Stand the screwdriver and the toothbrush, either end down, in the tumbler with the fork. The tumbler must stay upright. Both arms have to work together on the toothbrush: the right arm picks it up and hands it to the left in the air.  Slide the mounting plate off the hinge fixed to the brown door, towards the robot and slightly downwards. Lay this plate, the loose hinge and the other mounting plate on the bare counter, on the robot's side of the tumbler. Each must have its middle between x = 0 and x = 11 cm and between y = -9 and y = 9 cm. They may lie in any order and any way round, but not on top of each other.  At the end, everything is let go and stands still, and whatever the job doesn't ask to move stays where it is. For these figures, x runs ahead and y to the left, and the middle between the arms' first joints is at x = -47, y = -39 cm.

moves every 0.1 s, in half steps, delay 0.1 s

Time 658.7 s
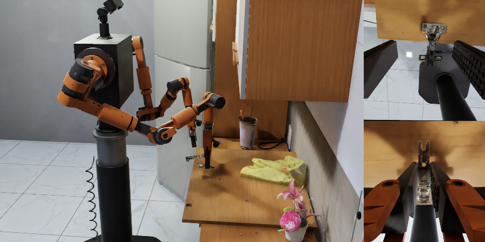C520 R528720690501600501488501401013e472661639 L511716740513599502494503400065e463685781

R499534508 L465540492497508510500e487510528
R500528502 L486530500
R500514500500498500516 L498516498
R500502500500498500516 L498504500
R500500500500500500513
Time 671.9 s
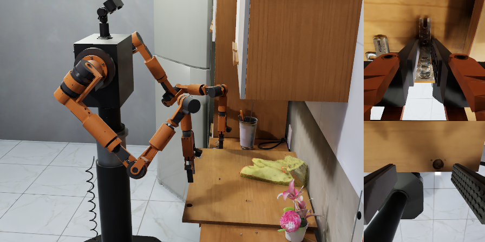C520 R508705632509600499489500401064e457675596 L550733770499600501491501400019e491665816

hold
hold
hold
L498490500
L498478500
L492454503
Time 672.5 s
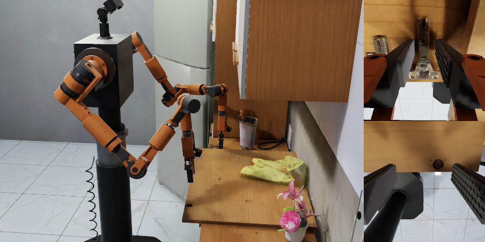C520 R508705632509600499489500401064e457675596 L549732770499600500490500401026e491664817

L487432505
L472418523500500496538
L458414539499498494538
L447424550500500496528
L443434552500500496510
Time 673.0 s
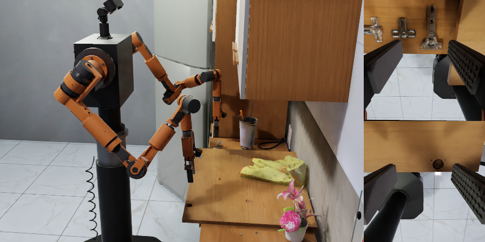C520 R508705632509600499489500401064e457675596 L542713775502600500490500400059e490663822

L451448546e477508531
L462460534500500496500e482508518
L476474521
L486484516
L493492507
